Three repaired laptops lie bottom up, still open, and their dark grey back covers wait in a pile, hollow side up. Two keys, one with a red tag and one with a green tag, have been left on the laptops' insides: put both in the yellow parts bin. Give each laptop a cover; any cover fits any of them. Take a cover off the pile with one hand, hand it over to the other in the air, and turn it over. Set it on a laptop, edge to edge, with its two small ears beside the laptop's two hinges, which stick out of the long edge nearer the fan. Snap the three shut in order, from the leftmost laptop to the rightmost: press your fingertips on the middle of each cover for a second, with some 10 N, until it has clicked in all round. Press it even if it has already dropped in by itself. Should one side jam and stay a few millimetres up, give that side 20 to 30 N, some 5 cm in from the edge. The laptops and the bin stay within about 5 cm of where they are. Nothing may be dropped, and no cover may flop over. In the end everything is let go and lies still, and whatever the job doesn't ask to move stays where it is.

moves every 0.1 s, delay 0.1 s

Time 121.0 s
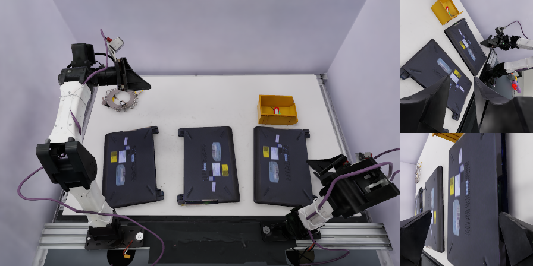C558 R597714348467532589558581492094 L452655393593523529536426444036

R485477510478489488500
R480493512467485491500
R479510509460486490500
R482518505456488486500
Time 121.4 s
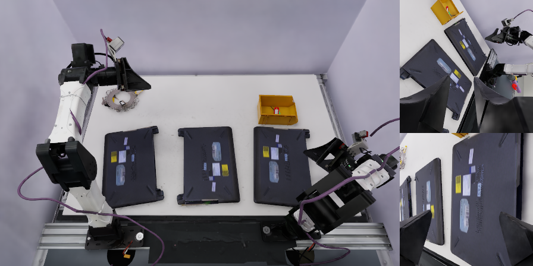C558 R590706353459553574571570490094 L452655393593523529536426444036

R488521502457490479500
R493521501459492474500
R497520503464494467500
R501518506469495462500
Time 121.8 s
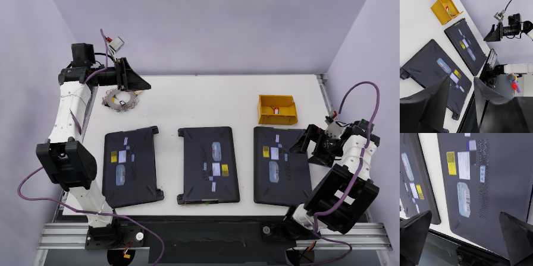C558 R581709355462582542585549482094 L452655393593523529536426444036

R505515509476497461500
R510512511481499461500
R514510510487502468500
R516507509491503474500
